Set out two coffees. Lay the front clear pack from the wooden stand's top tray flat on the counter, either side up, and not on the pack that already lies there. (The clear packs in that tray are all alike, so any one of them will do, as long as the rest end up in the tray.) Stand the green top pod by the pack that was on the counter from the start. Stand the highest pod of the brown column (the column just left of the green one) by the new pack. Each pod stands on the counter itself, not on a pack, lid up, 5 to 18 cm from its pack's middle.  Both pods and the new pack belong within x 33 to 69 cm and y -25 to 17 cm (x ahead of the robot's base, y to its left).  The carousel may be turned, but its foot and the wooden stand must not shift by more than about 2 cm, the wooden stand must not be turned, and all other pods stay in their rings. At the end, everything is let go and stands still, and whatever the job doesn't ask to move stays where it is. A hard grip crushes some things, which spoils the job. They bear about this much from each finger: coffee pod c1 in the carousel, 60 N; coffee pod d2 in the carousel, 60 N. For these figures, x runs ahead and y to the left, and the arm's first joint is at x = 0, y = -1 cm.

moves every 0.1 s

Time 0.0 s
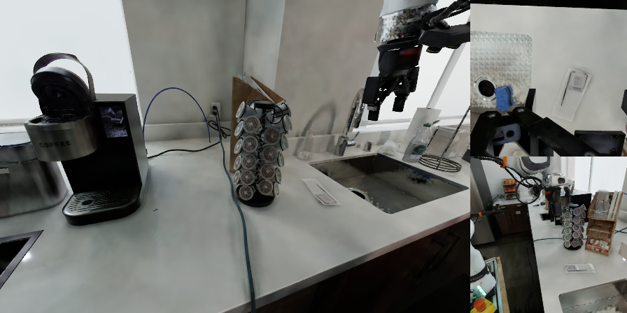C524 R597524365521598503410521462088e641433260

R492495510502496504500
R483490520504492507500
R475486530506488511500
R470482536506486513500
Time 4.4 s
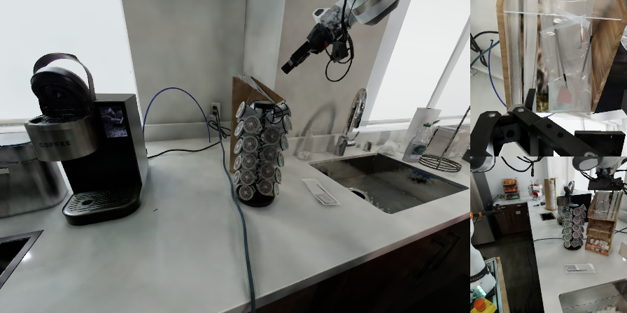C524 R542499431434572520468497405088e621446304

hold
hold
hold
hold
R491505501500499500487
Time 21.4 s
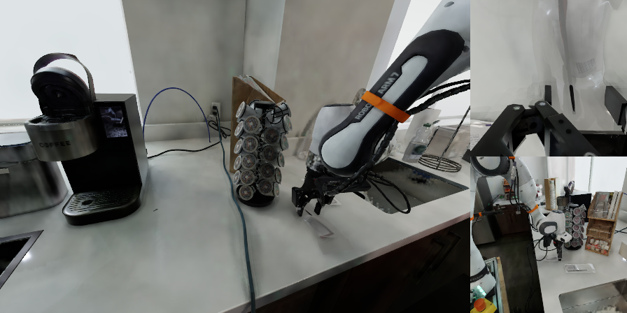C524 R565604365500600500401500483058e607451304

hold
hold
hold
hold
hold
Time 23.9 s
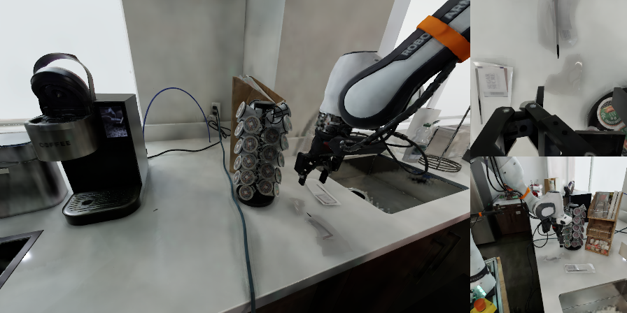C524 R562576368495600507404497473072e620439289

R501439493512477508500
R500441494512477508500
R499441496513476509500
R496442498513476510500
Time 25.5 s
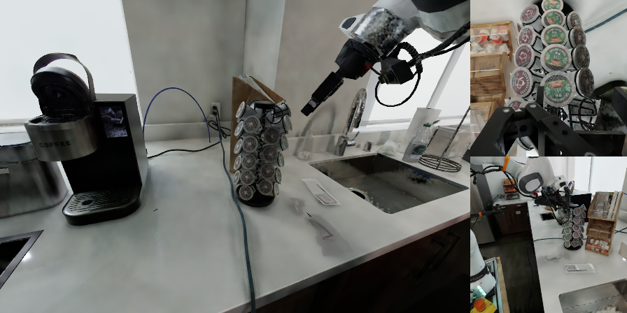C524 R547523371454585525449498414072e647434268

R493501512503499501500
R494501511
R495501508
R497501505
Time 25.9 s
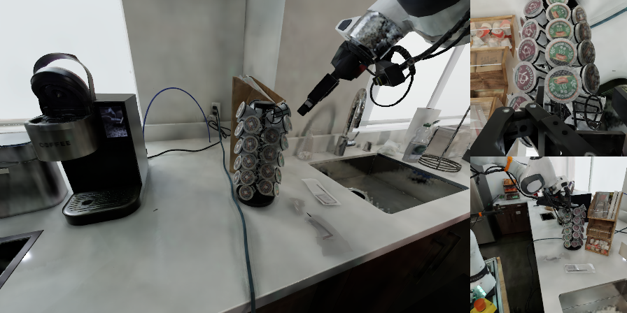C524 R546523373453584527450500413072e645434269

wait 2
R501498498
R501498498
R502499497
R502499497
R502499497
R502499497
R502499497
R502499497
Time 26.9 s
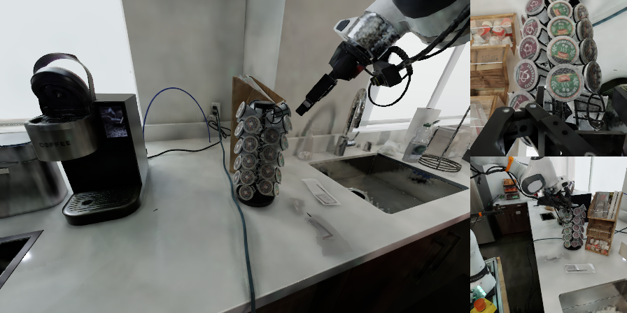C524 R545523374453584527450500413072e644434270

R502499497
R502500497
R502501497
R501502498
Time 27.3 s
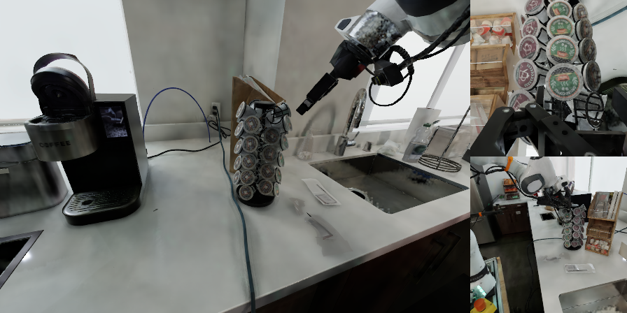C524 R545523374453584527450500413072e645434269

R501502499
hold
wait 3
R500502503
R499504506
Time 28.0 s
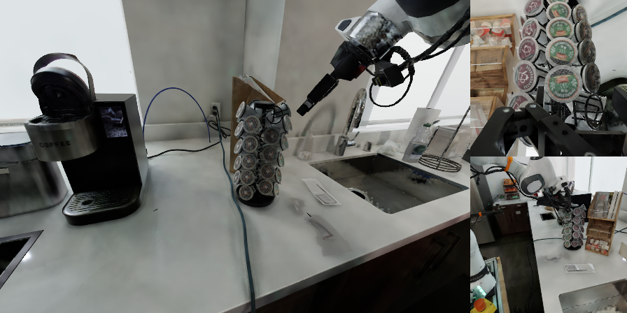C524 R546523373453584527450500413072e645434269

R497509509
R495514511
R491519512
R488520513
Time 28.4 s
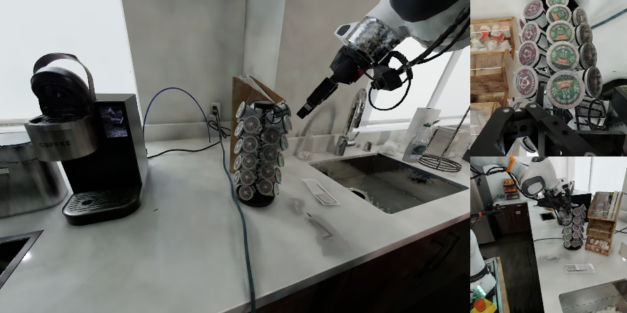C524 R546526374453584526450498414072e643434270

R486519514
R487514514
R487511515
R488509515
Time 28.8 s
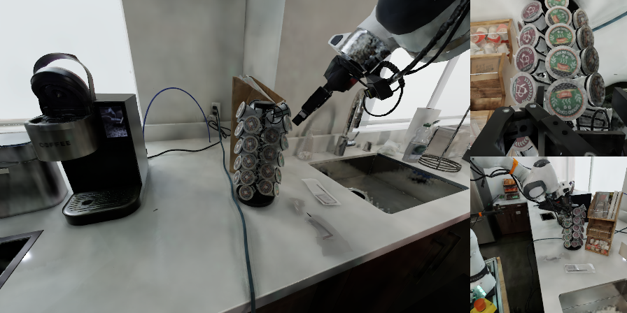C524 R544530374453585525450498414072e640434273

R488508515
R488508515
R487509515
R489507514
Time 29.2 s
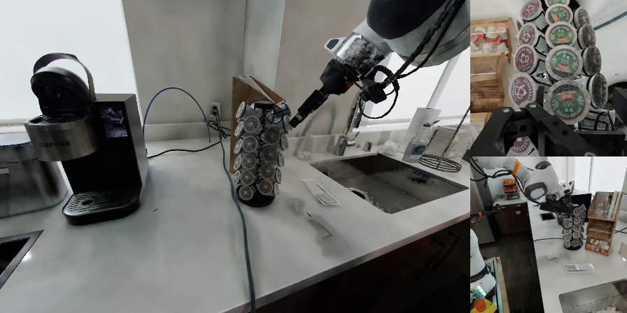C524 R542532376453584525450498413072e638434274

R490505513
R492503512
R493502512
R494502511
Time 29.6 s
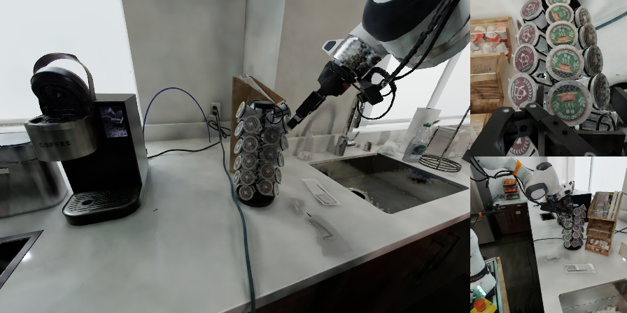C524 R542533376453584525450498413072e636434275

R494502511
R494502509
R495502507
R497501504
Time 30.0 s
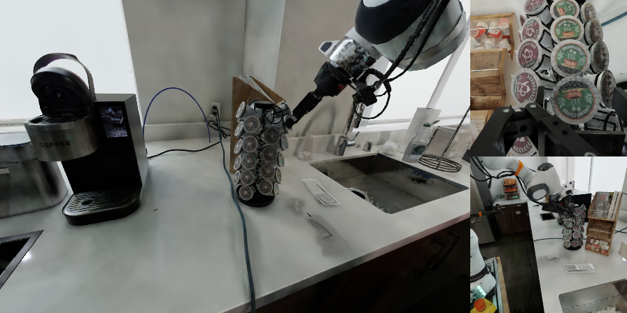C524 R540533379453584527450500413072e634434277

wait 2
R502499499
R502499498
R501499498
R501499497
R501499497
R501499497
R501499497
R501499497
R501499497
R501499497
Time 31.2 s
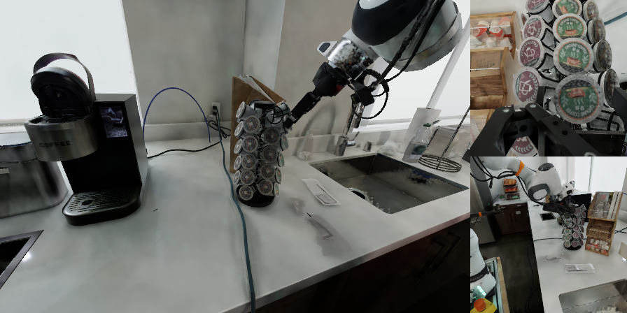C524 R540533379453584527450500413072e634434277

R501499497
R501500497
R501501498
R501501498
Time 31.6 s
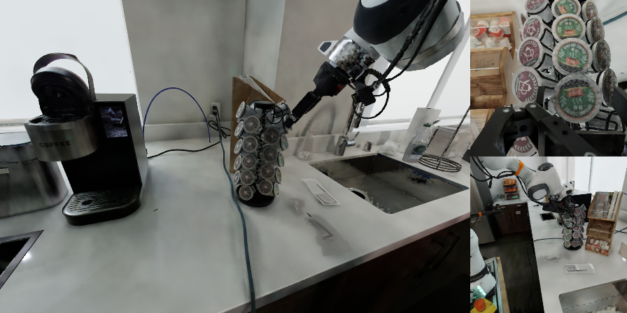C524 R540533379453584527450500413072e634434277

hold
hold
hold
hold
R500500501500500500460
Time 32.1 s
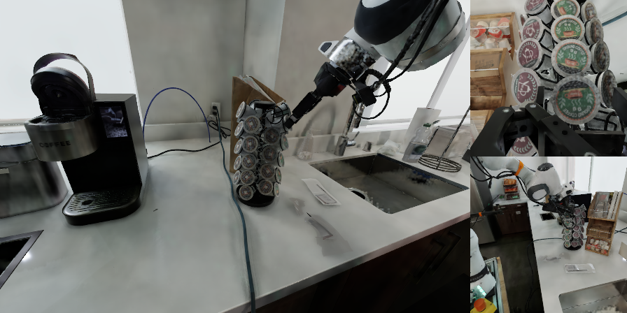C524 R540533379453584527450500413071e634434277

R500500501500500500460
R500500501500500500460
R500500501500500500460
R500500501500500500460
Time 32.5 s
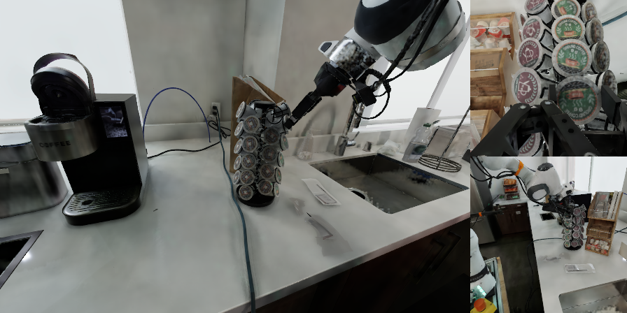C524 R540533379453584527450500413050e634434277

R500500501500500500460
R500500501500500500460
R500500501500500500460
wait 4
R505497498
R509494495
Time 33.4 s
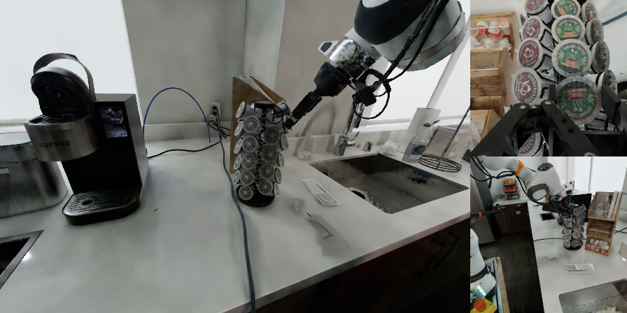C524 R540533379453584527450500413050e634434277

R519488489
R528483484
R537480478
R541478474498501498490
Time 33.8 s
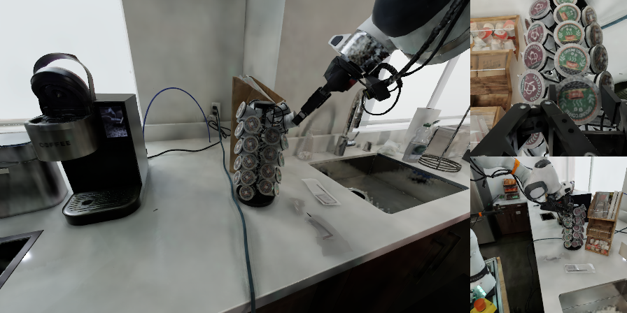C524 R546529377453584527450501413050e641434273

R547485476495502494490
R551492479492503490490
R547499485491504490490
R547507491490505487490
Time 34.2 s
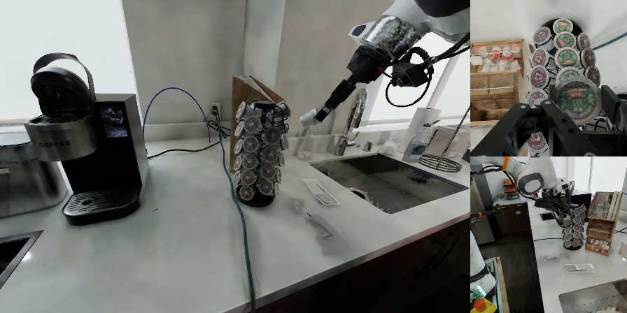C524 R560526372459589522449498414050e649434265

R547514495489506485490
R541515498490506485490
R539519505489506484490
R537523510489506483490
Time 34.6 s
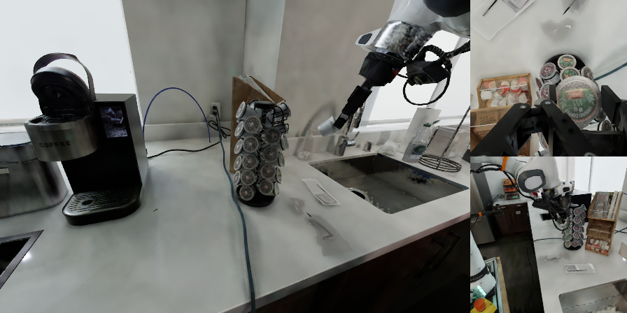C524 R572531370472595514446496416050e649434264

R533525513489506484490
R532530518489506483490
R532534520489506482490
R532535522489506482490
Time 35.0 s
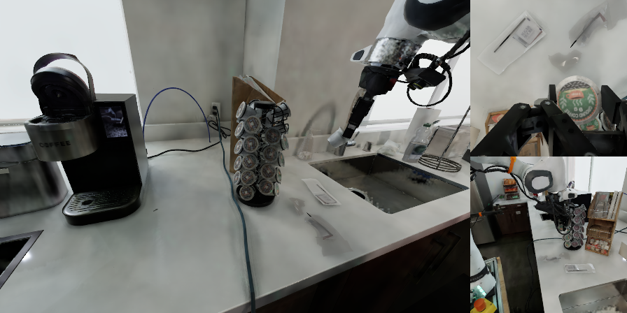C524 R580537371483598505443495418050e645434268

R532537524489507482490
R532538525489507482490
R531538525489506482490
R531539526489506481490
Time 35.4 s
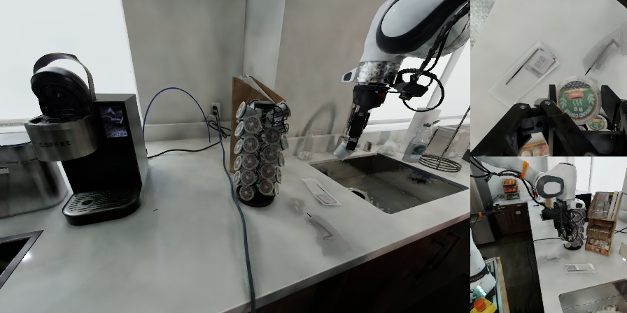C524 R590549375499600494439494421050e635435279

R532540526489506481490
R532540526489506481490
R532540527489506481490
R532541527489506481490
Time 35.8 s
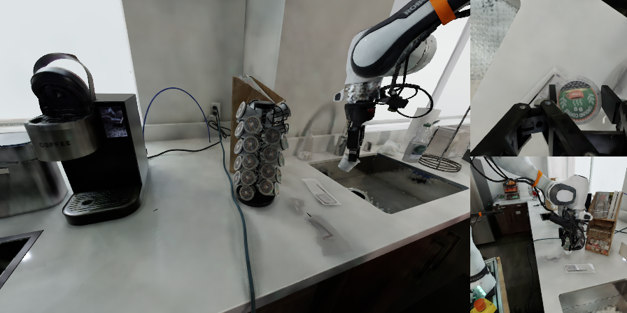C524 R598560380512598482435494424050e626439292

R532540527489506481490
R529543525490505482490
R527544524491505483490
R524542522493504485490
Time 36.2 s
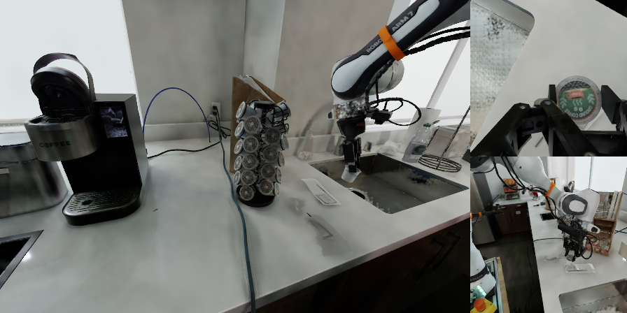C524 R605572384523593472432495427050e618447304

R520541519495504487490
R516538516496503489490
R513533513497503490490
R510525512498502492490
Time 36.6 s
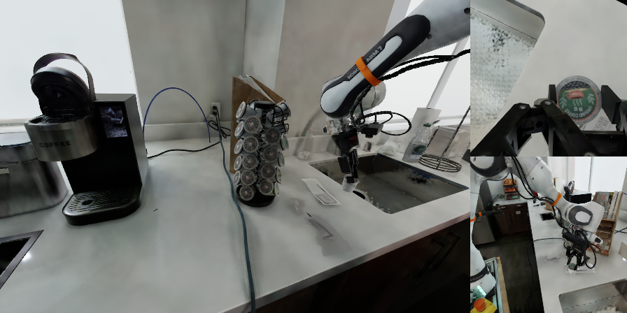C524 R608583386529590467430497428050e613454312

R507521510500502493490
R506517509500502495490
R505515508501502495490
R504515508501502496490
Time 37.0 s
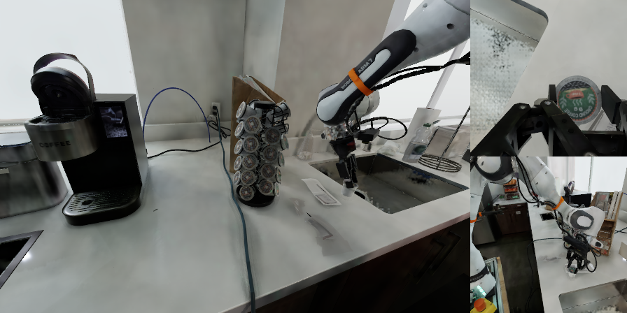C524 R609588386531589466430497428050e611457315

R503515509502502497490
R503515509502502497490
R502515509502502497490
R502515508502502497490
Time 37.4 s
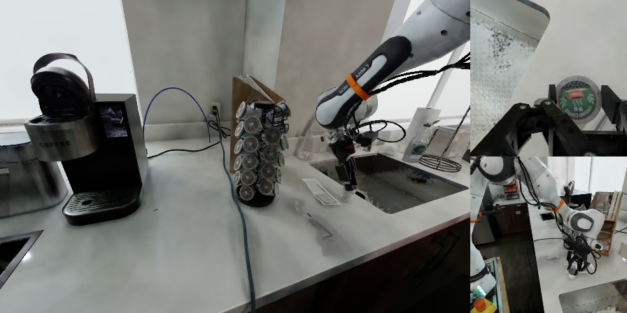C524 R610591387532588466430497428050e610459316

R501512508502502497490
R501510508502502497490
R501507508502502498490
R501505508502502498490
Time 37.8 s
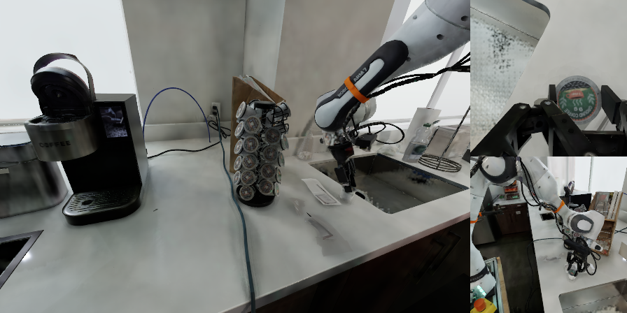C524 R610592387533588466430498428050e609460317

R502505508502502498490
R502505508502502498490
R502505507502502498490
R502504505
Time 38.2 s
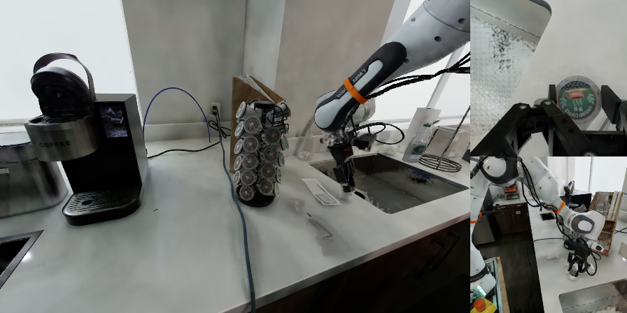C524 R610593388532588466429499430050e609460318

R502502503
hold
hold
hold
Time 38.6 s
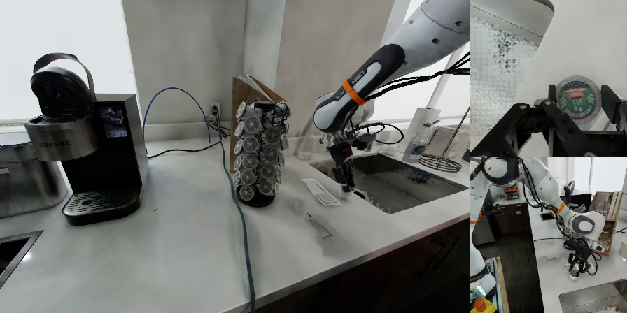C524 R610594389533588467429500430050e609461318

hold
hold
R500500499499500500521
R500500499499500500521
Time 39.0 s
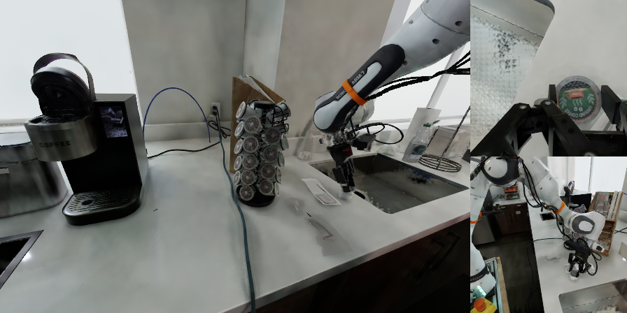C524 R610594389533588467429501430052e609461319

R500500499499500500521
R500499499499500500515
R500499499500500500507
hold
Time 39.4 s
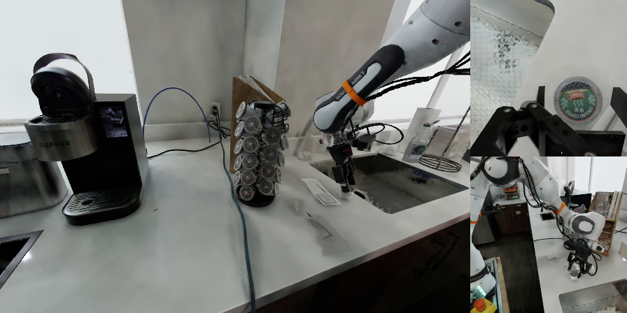C524 R610594389533588467429501430070e609461318

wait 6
R500489499
R500479499
R498461498
R496445496501500501500
R486436490505503503500
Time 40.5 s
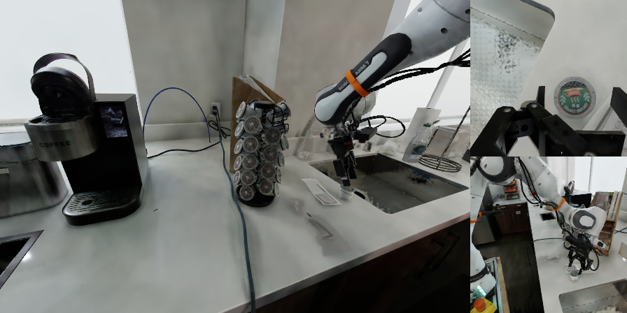C524 R609585390533588467429501430070e611457315

R477434483510505506500
R466441473514507508500
R459450463517508510500
R454459459520509511500
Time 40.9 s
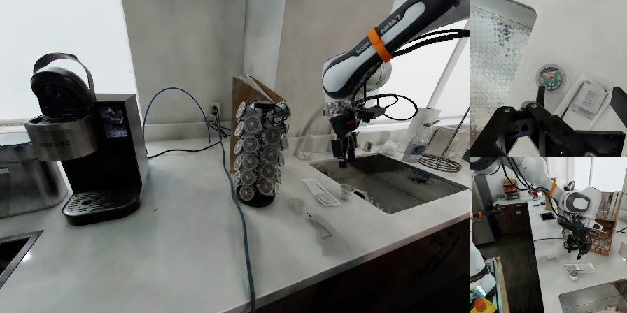C524 R599568387525594477424505435070e617447303

R453465457521510512500
R454467456522510513500
R456467457522510513500
R457467457522510513500
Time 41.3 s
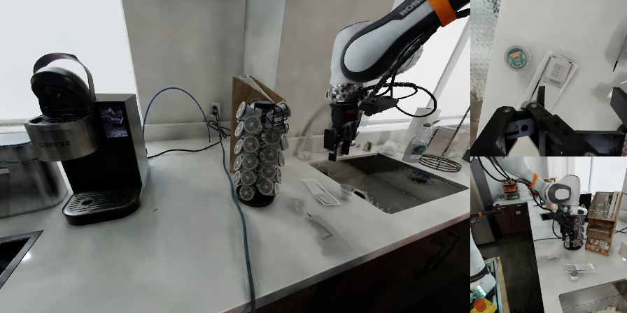C524 R583558379513599497417509445070e626438288

R457467458522510513500
R456467459521510514500
R456467460521510514500
R460470464520509513500
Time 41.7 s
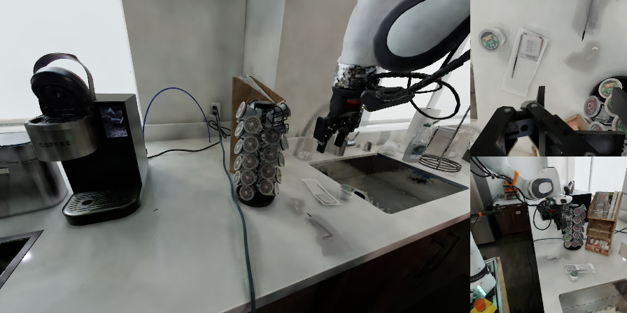C524 R568547370502598518411510455070e635434274

R463473467518509512500
R470479472515507510500
R470481478514507510500
R468482482514507510500
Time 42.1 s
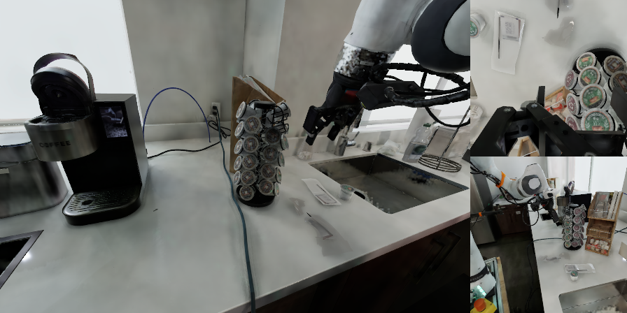C524 R557540363495594534407509464070e639433266

R470484486513507509500
R467486491513507509500
R465487496513506509500
R464488500512506509500
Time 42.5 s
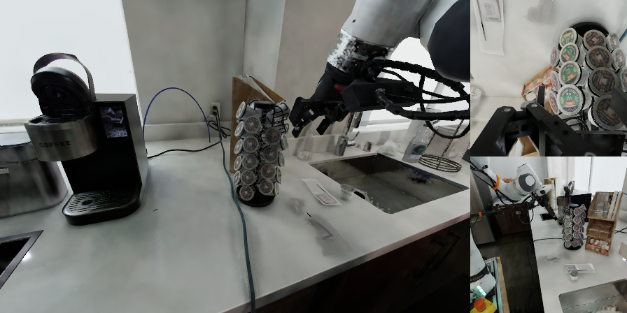C524 R546534360491587548404505471070e638433263

R473492501509504507500
R474496506506504505500
R476500511505503504500
R476502513504502504500
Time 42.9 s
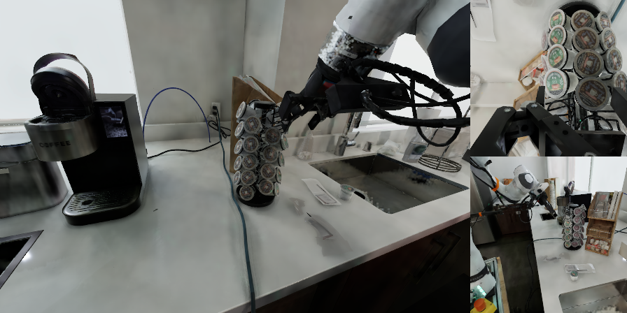C524 R539531361489582556403503476070e636433263

R477504512503501504500
R479505510502501503500
R482504509501501503500
R483504507
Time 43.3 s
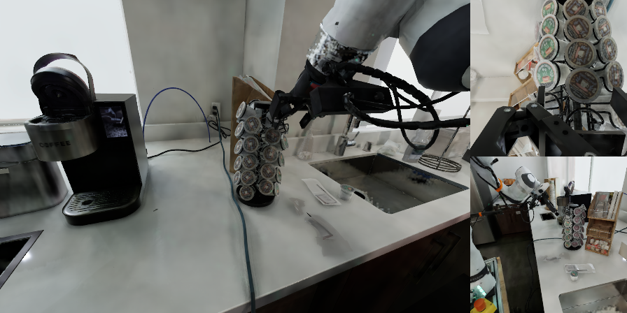C524 R535531363488580558403502478070e633434266

R485503507501500502500
R486504507502500502500
R487504506
R489505504
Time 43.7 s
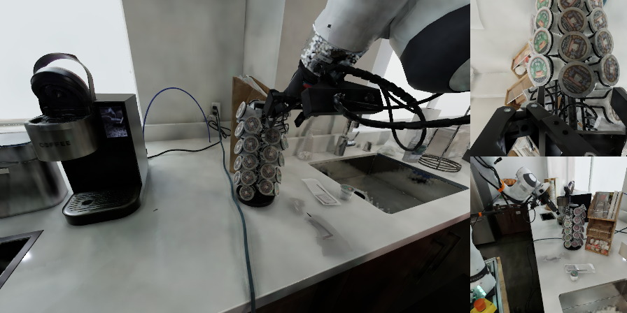C524 R532530364487579560402501478070e631434267

R492505503
R494505503
R496505502
R496505502
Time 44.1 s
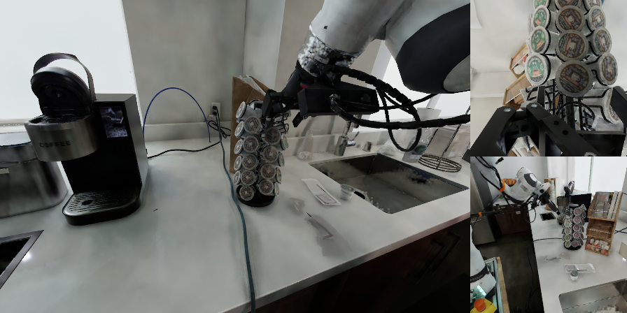C524 R531531365487579560402501478070e630434269

R496504501
R497503501
R498502500
hold
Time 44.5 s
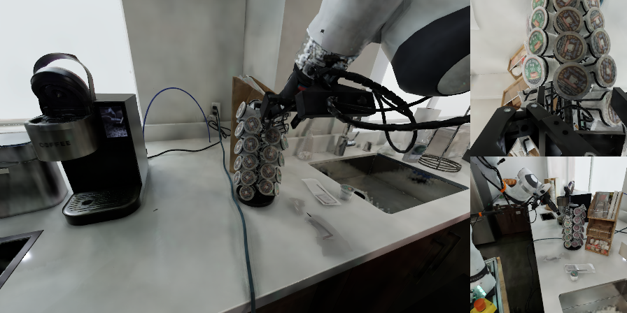C524 R530532365487579560402500478070e629434270

hold
hold
hold
R500505503
R500511507
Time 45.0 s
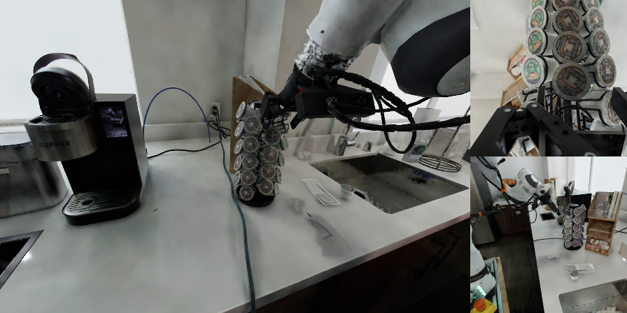C524 R530532366486579560403500478070e629434270

R499517510
R498519511
R496518511
R496513508
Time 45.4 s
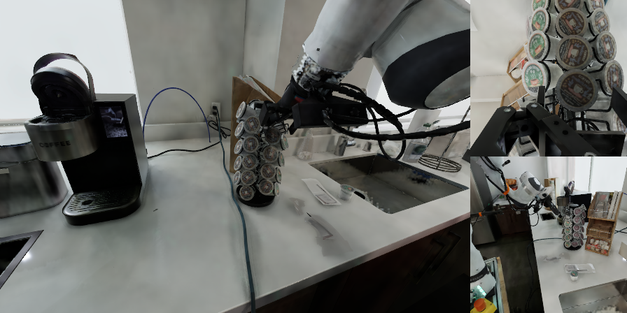C524 R530537368487579560402500478070e627435273

R496509507
R496507507
R497506507
R497507508
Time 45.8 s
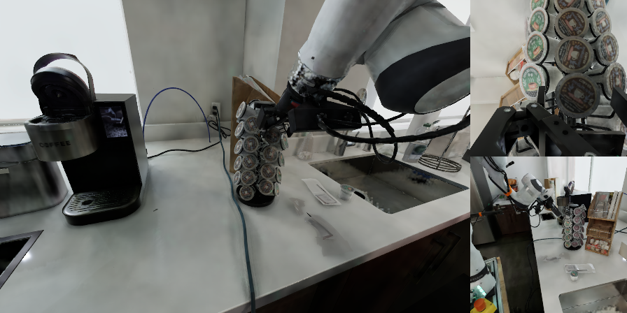C524 R529539370487579560402500478070e625435276

R497508508
R497506506
R498504504
R498502503
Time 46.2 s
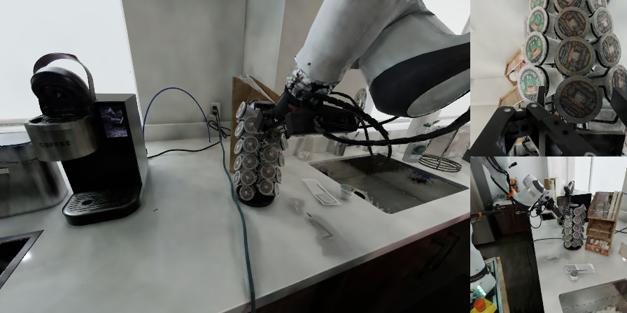C524 R529541371487579560402500478070e624436278

R499500502
hold
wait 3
R500501501500500500494
R500502501500500500494
